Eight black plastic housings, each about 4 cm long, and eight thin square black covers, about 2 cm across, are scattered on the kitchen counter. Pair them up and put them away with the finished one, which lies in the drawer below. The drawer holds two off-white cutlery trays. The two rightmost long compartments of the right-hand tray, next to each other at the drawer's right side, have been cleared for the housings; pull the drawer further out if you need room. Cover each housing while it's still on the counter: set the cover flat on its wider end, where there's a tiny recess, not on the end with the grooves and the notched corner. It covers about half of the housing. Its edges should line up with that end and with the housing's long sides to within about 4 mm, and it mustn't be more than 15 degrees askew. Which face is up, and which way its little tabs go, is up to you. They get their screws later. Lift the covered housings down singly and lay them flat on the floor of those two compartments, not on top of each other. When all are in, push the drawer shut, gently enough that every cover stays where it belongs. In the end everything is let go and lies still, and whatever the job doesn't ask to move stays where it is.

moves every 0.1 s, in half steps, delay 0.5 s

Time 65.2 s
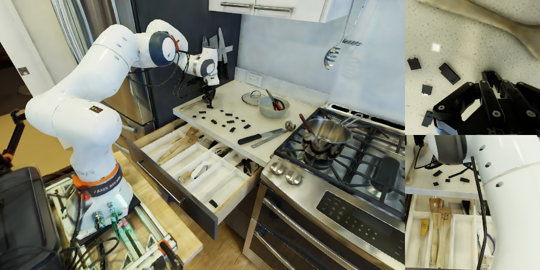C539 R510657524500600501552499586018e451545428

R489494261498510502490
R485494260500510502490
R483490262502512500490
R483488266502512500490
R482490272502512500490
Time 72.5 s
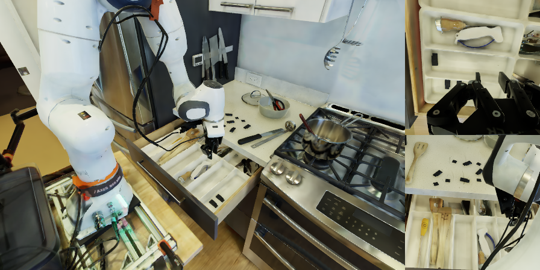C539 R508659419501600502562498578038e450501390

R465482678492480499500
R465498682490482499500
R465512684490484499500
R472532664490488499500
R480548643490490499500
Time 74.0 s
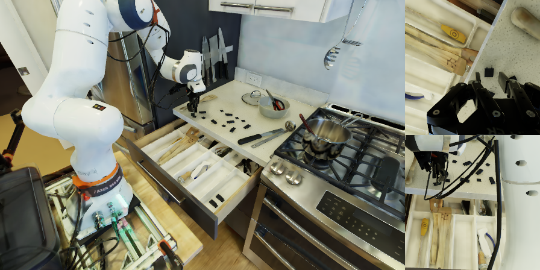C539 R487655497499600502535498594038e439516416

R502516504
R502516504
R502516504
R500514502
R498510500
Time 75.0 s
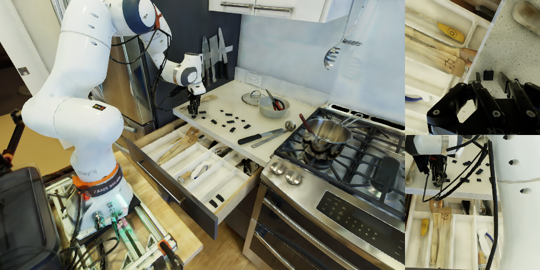C539 R488659498500600500536500593038e440520419

R502498496
R502498496
R500498496
R500498496
R500498496
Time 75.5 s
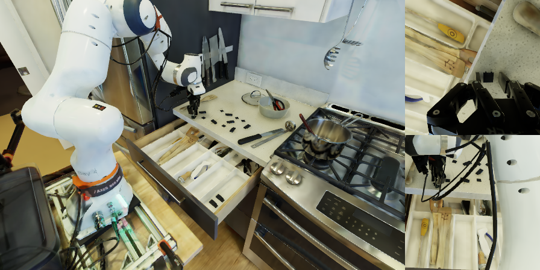C539 R487660498500600499537501593038e440521420

R500498496500498500462
R500498496500498500462
R500498498500498500464
R498498498500498500473
R498494498502498500482
R498494498502498500483
R498494498502498500483
R498494498502498500483
R498494498
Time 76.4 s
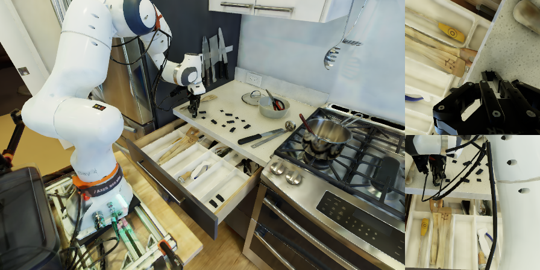C539 R488659498500600499537501593017e440520419

R498494498
R498494498
R496496498
R498484496
R498472496
R519450493500494500490
R537432489500486500490
R580444474498474502490
R615462462498464502490
R644484456498456504490
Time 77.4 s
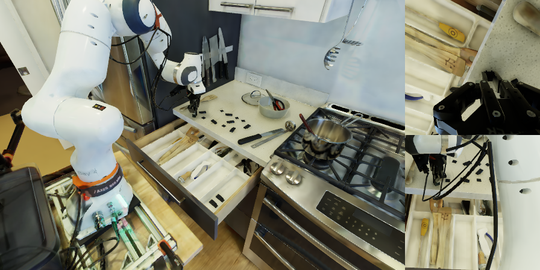C539 R488658498500600499536501593017e440519419

R659498457498450504490
R661510467498446504490
R660518477498444504490
R647530487500452504490
R639540494500458504490
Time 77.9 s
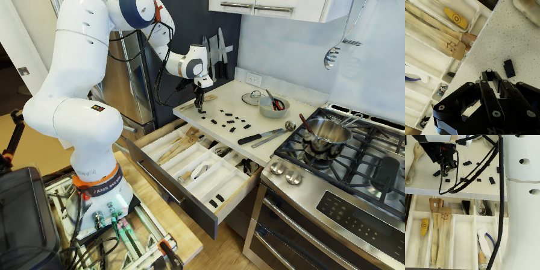C539 R499648494501600500523499597017e443515414

R608542504500470504490
R582540510500480502490
R547532519500488502490
R522524524500492502490
R508518525
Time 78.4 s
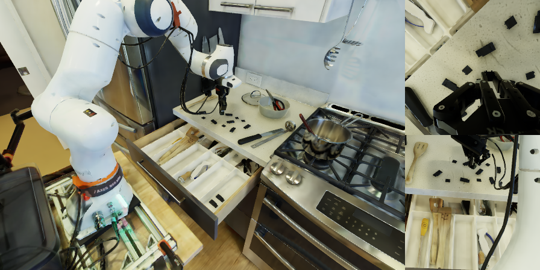C539 R528646483501600500491500600017e456519410

R504514522
R507514517
R507514515
R509514513
R509510511
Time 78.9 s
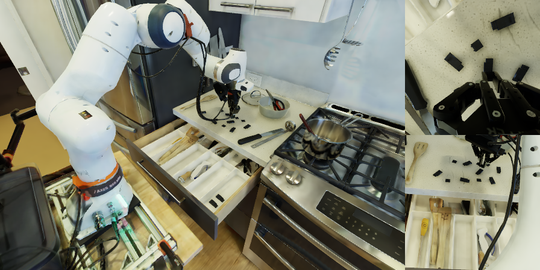C539 R540650481501600500480500598017e463526410

R508504507
R506498504
R502496502
R498494500
R496496500
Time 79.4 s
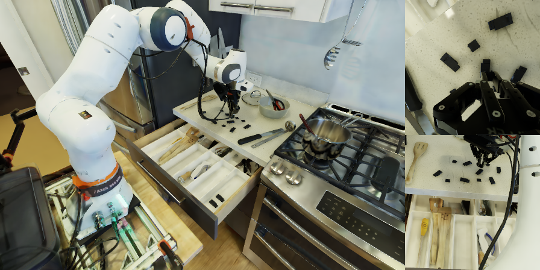C539 R540651483500600500479501598017e464528411

R494498498
R496498496
R496498496
R496498496
R496498496
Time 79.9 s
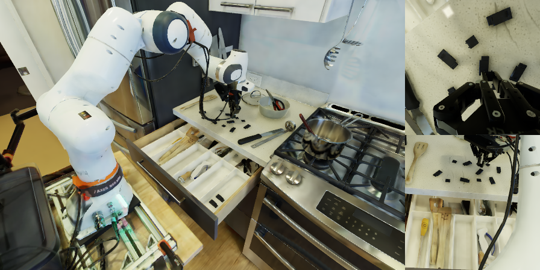C539 R541652484500600500479500598017e465530411

R496498496
R497506492
R497514490
R499518488
R501522490
R503522490
R504522494500502498490
R506522496
R508522501
R510518503
R510514503
R512510505
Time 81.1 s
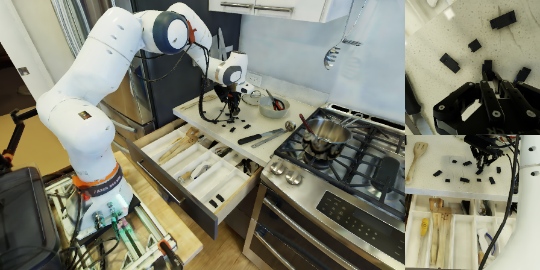C539 R540654482499600499479501598017e466530411

R512508505
R512508505
R512508505
R512508505
R508508503
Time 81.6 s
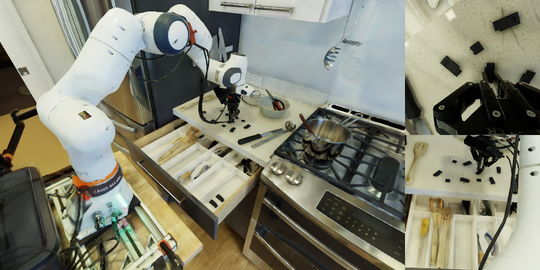C539 R539656481498600498479502598017e466531412

R504506502
hold
hold
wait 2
R504498502
R506498504
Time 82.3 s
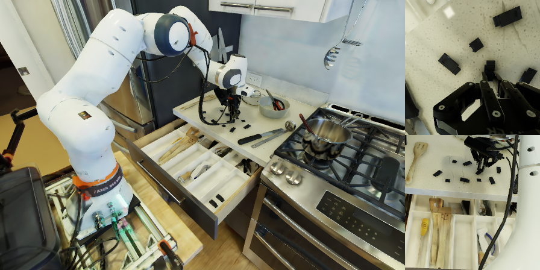C539 R541657482500600499479501598017e466531412

R506498504
R506498506
R504498506
R504498504
R504500504
R504500504
R502500504
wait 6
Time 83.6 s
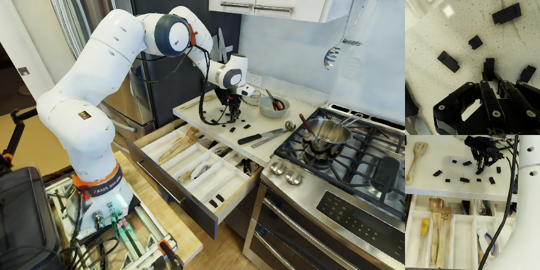C539 R542657482501600500479500598017e466532412

hold
hold
hold
R496500500
hold
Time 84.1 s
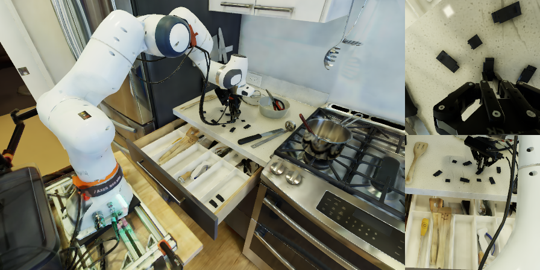C539 R542657483500600499480501598017e466532412

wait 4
R498500498500498500519
R498500498500498500519
R500500496500500500519
R500500498500498500512
hold
hold
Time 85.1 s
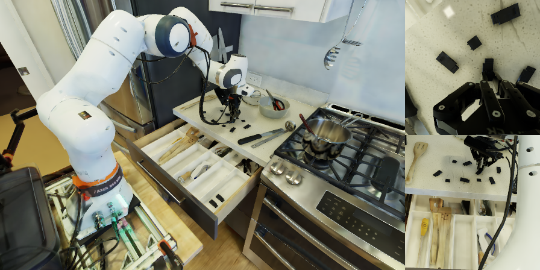C539 R541657483500600499480501598017e466532412

hold
hold
hold
hold
hold
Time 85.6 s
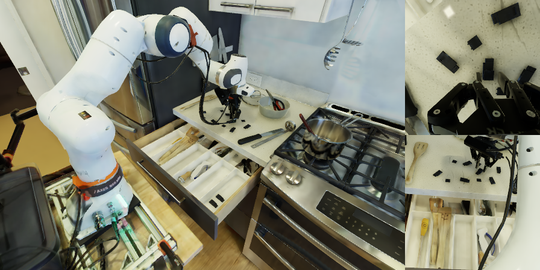C539 R541657483500600499480501598036e466532412

hold
R498506498
R498510498
R500512498
R502512500
R502508502
R504506504
R504504504
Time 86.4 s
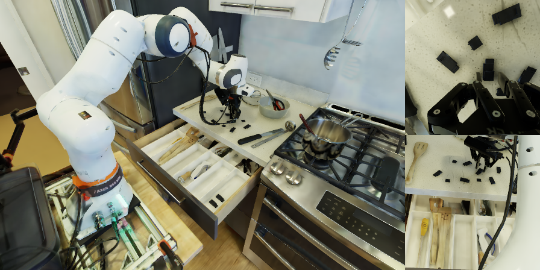C539 R541657482500600499479501598036e466532412

R504504504
R504504504
R504504504
R504504504
R506502506
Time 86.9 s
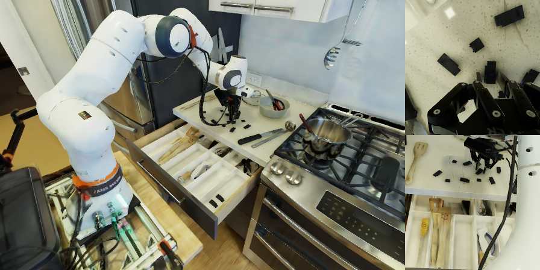C539 R541659482499600498479502598036e466533412

R504502506
R504500504
R502500504
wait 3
R500500502502502502464
R500500502502502502464
R500500502502502502466
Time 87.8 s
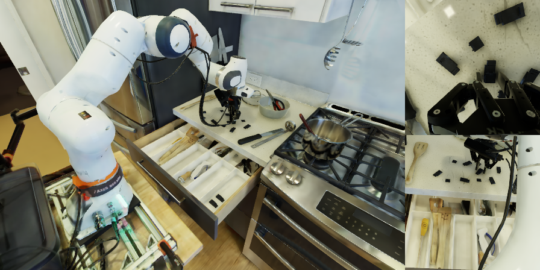C539 R541659482500600499479501598036e467533412

R500500502500500500475
R500500502500500500482
R500500500500500500482
R500500500500500500482
hold
hold
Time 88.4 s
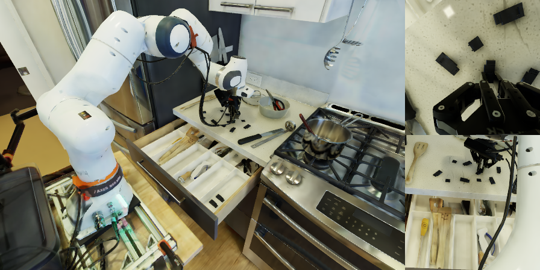C539 R541659482500600499479501598018e467533412

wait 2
R502484500
R502466500
R497440480500506500490
R491416455500512502490
R479424400498526502490
R465440347498538504490
R452462302496552504490
R444478279498562504490
R436488271498570502490
R432490271500574502490
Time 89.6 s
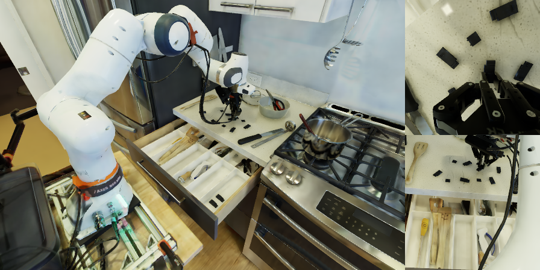C539 R543654482501600501481499598018e466530411

R430500276500576500490
R429508284502576500490
R431524290502574500490
R434536297502570500490
R442552307500562500490
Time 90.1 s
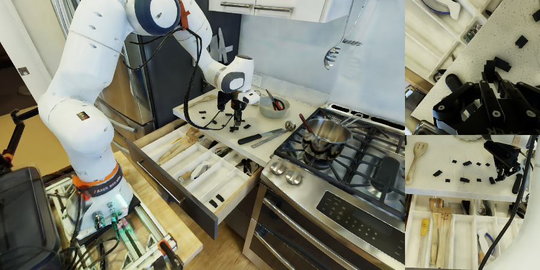C539 R541650451500600499514501599018e462515400

R447564318500554500490
R458598363500538500490
R467632405500522498490
R480648450500508500490
R486654477
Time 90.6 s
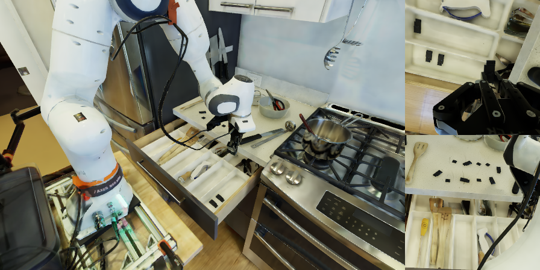C539 R533657413499600500555501584018e461507390

R496630494
R508604501
R514572501
R514550499
R512530499
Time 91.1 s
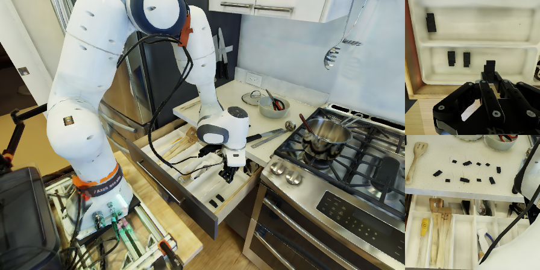C539 R527676391499600500571501571018e472514385

R510520497
R508514495
R506510494
R504506494
R503504492
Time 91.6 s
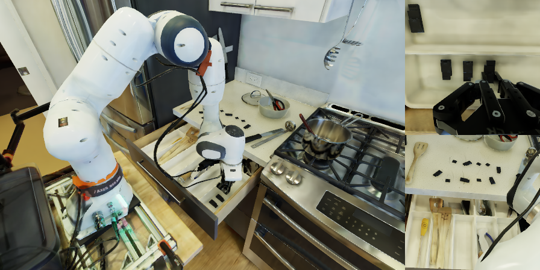C539 R526694391498600499571502571018e483528387

R503502492
R503500492
R502500494
R502500496
hold
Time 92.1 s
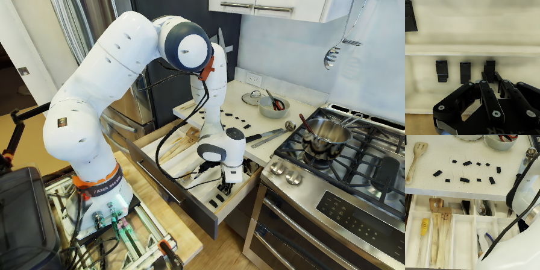C539 R526696391499600500571501571018e484530386

hold
hold
hold
R498500500500500500520
R500500500500500500520
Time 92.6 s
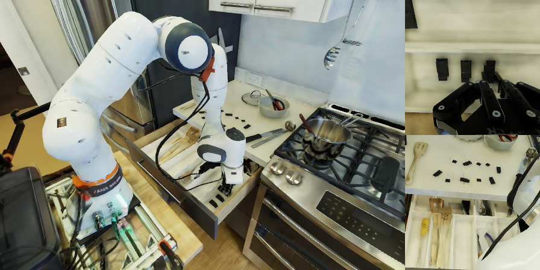C539 R527696390499600500571501571018e485531386

R500500500500500500520
R500500500500500500513
R500500500500500500505
hold
hold
R500500500
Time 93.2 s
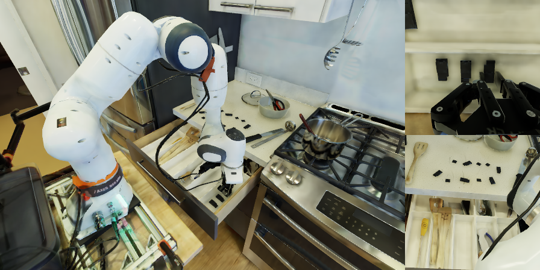C539 R527697390499600500571501571029e485531386

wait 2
R500500500
hold
R498484498
R498468498
R498428498
R496388496
R486342505
R471310516
R450314561
R433332599500504506500
R418372638500506506500
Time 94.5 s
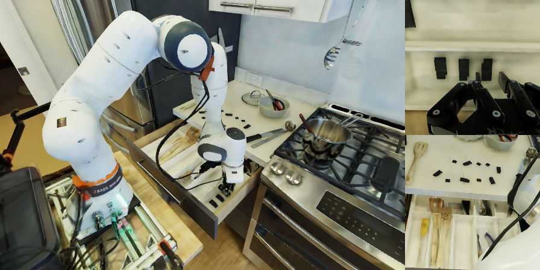C539 R529694391500600500571500571038e483528386

R412406658498506506500
R414430662496506506500
R422442659496506506500
R433444658494508506500
R444442658496508506500
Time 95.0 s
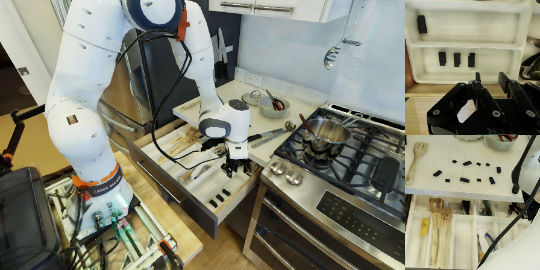C539 R530667400502600501570498572038e466510388

R452446661494508506500
R454452663494508504500
R456464663494508504500
R456480665492508503500
R458498663490508501500
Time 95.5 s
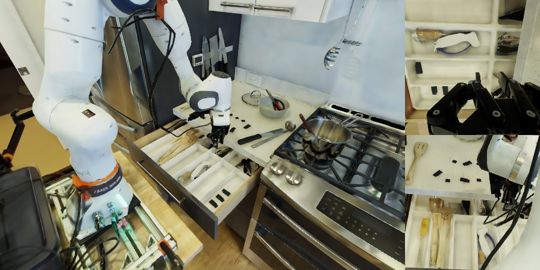C539 R517656434501600502570497571038e450504396

R460510666490506501500
R468526644490506501500
R475538621490506501500
R486546581490506499500
R494548552490506499500
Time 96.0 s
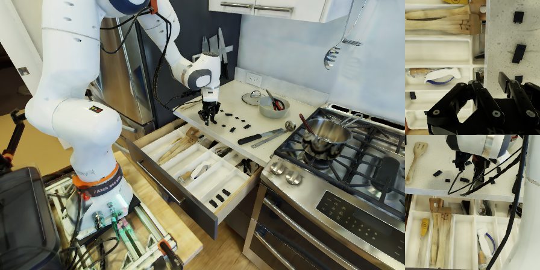C539 R507648467500600504572497569038e443506403

R498542528490504499500
R499534514492504501500
R498522506492504501500
R496514504494504502500
R494508502494506502500
